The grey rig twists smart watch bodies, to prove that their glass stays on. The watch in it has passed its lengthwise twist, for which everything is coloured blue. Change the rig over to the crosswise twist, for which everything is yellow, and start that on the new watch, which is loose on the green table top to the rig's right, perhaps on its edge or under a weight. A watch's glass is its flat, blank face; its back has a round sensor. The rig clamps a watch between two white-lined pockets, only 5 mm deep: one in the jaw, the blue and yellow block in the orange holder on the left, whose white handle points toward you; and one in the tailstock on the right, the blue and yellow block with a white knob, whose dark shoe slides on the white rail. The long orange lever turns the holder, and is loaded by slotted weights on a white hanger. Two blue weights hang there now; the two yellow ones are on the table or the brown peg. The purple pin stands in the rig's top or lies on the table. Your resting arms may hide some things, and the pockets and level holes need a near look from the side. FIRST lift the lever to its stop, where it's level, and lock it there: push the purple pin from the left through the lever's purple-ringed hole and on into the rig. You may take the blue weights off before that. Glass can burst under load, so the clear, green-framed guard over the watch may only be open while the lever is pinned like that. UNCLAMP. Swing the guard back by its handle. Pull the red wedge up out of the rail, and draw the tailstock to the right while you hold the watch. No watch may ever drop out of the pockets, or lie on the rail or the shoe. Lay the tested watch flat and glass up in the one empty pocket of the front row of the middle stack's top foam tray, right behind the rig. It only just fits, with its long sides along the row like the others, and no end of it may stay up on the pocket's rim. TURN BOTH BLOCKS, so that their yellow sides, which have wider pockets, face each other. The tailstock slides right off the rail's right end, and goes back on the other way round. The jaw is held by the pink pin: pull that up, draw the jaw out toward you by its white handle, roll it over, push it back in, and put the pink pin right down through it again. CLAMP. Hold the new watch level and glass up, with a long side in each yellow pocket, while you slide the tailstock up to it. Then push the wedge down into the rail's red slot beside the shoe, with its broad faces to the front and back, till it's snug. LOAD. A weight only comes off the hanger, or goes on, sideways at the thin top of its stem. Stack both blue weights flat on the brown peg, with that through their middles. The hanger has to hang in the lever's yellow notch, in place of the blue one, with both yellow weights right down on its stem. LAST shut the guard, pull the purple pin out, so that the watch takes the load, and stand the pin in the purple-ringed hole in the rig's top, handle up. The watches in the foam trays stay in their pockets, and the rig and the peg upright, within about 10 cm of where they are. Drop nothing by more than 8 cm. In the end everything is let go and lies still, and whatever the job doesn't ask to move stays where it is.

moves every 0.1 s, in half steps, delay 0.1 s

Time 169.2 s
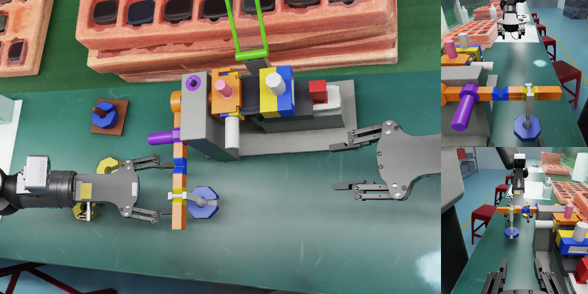C566 R490636278402521498498500600039e575567228 L428657275591542500500501400065e326571239

L508500481
L501500492
hold
hold
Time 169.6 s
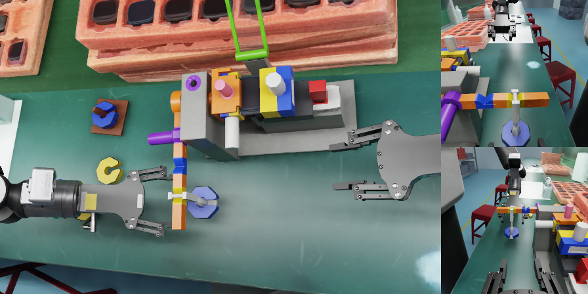C566 R490636278402521498498500600039e575567228 L430657273590543500499500400065e327572240

hold
L522512498
L546520497
L552520496
L546518497
L524512499498502500465
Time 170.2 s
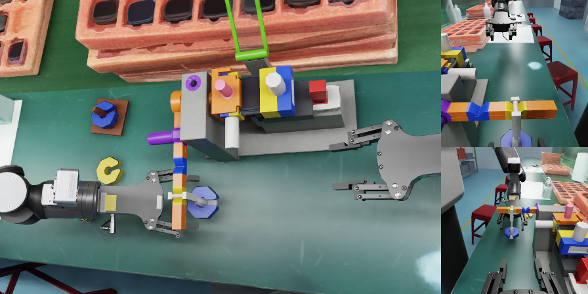C566 R490636278402521498498500600039e575567228 L438661273590543500499500400065e328576242

L508504499498502498465
L500504504500500500477
L500502502500500500481
L498502502500500500481
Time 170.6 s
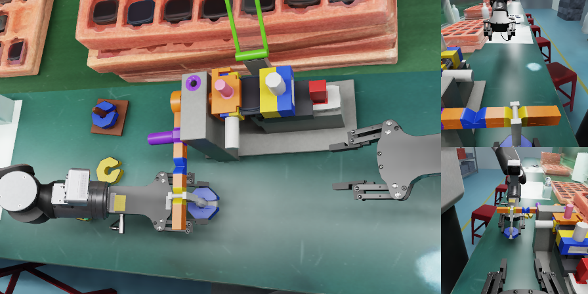C566 R490636278402521498498500600039e575567228 L439661273591542498498499400050e329578243

L498502502500498500481
L498502502
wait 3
L498488500
L498476500
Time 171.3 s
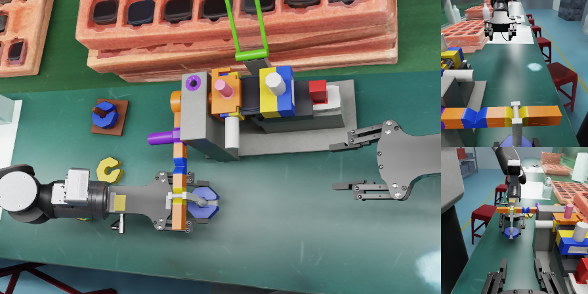C566 R490636278402521498498500600039e575567228 L439660273590543499499499400050e328576243

L500458502
L502448504
L494458503
L486470502
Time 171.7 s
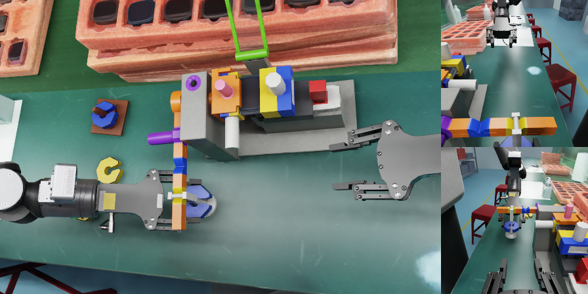C566 R490636278402521498498500600039e575567228 L437653273590543499499499400050e327572240

L466482502
L452488503
L444496520502498500490
L446498536502494500490
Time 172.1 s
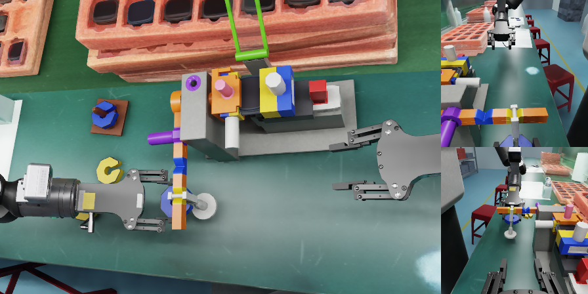C566 R490636278402521498498500600039e575567228 L429652273591542498499498400050e325568238

L443500579502486500490
L438502610502482500490
L434502624504480500490
L429502623504478500490
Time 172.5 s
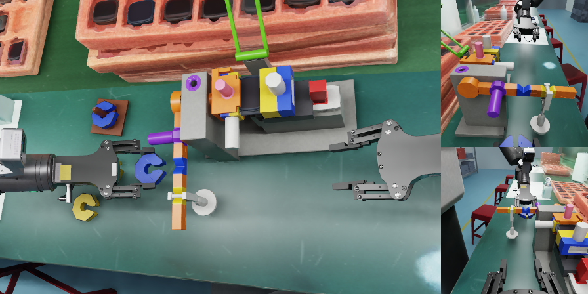C566 R490636278402521498498500600039e575567228 L414653295590542511513498401050e326568239

L416502614504478500490
L410502607504478500490e506522503
L399506582504480500490e504518496
L394510556502480500490
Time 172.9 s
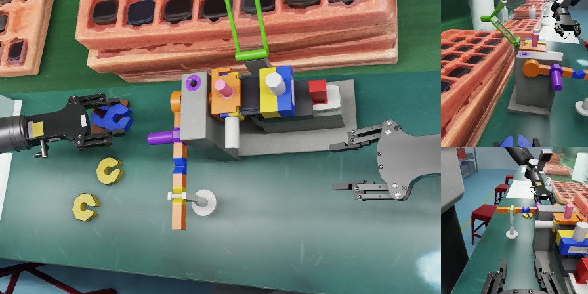C566 R490636278402521498498500600039e575567228 L398654313588541524526500404050e326571240

L419510529500486502490
L450502518502490500490
L477498507
L492498503
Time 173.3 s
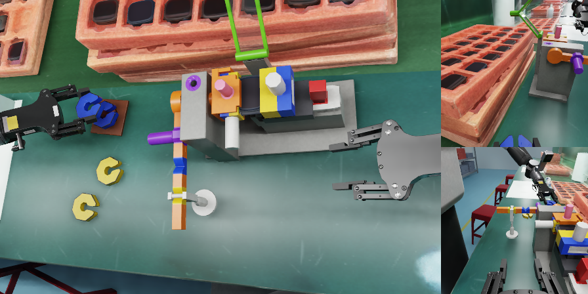C566 R490636278402521498498500600039e575567228 L385656317585542531534500406050e326572240

L500496502
L500496502
L502494502
L502494502
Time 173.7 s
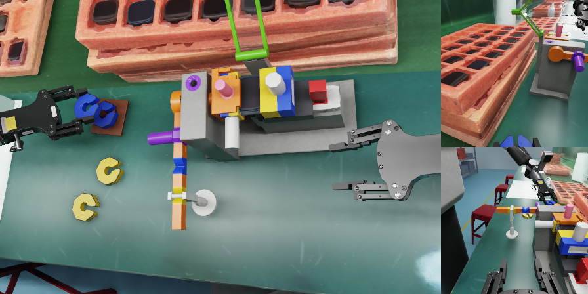C566 R490636278402521498498500600039e575567228 L385656317585542531534500406050e326572240

L502496502
hold
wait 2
L502510500
L502522500498500502490
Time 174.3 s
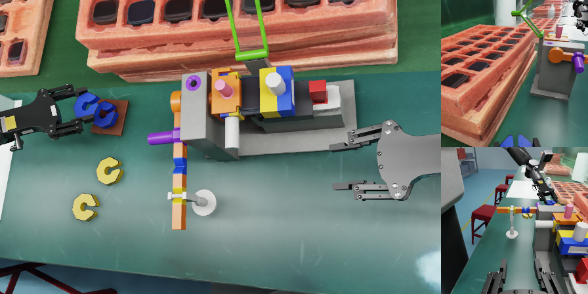C566 R490636278402521498498500600039e575567228 L385656318586541531534500406050e327573240

L502536500
L500542498
L500540498
L500538498
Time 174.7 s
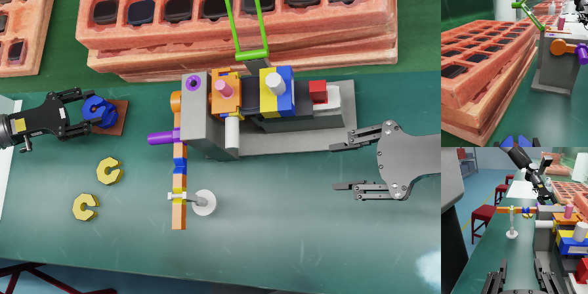C566 R490636278402521498498500600039e575567228 L385662318585542531534500406050e328576242

L502522498
L502510496
L500504498
L500504498
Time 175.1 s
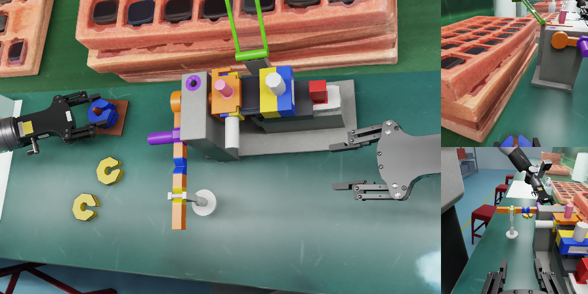C566 R490636278402521498498500600039e575567228 L386665318585543531534500406050e329578243

L500504498
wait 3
L500502498500500500514
L500500498500500500506
hold
hold
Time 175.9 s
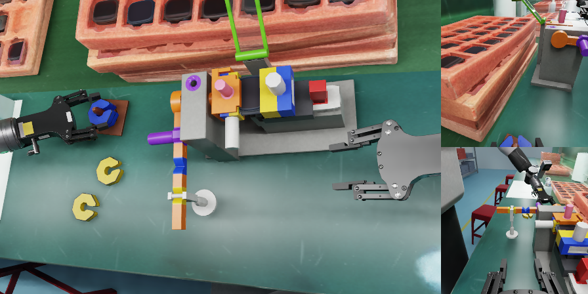C566 R490636278402521498498500600039e575567228 L386665317585543531534500406056e329578243

hold
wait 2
L494482499500500500509
L488462497500500500509
L482456504502500500507
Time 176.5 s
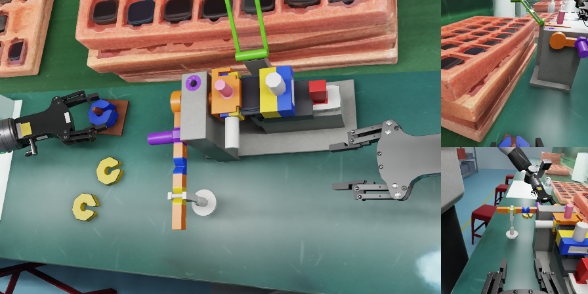C566 R490636278402521498498500600039e575567228 L384662316585543530534499406063e328576242

L483460508
L483476492502502498500
L483490478
L482506432502506498500
